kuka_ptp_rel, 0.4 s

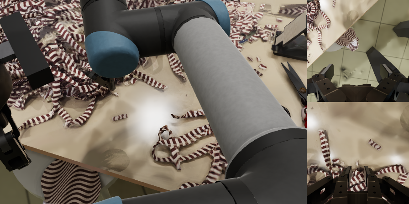R joints -151 -46 68 -112 -90 140, 602 228 74, 0 -1 -100, -93 36 0, 24. L joints -203 -118 117 -89 -90 18, 325 255 302, 0 0 -100, -67 -74 0, 85. Camera 163 -2 768, 50 16 -85, 31 -95 0

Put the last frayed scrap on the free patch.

R: PTP_REL {A1 -0.01, A2 0.26, A3 0.18, A4 -0.43, A5 0.00, A6 -0.01}
L: GRIP(84.7)
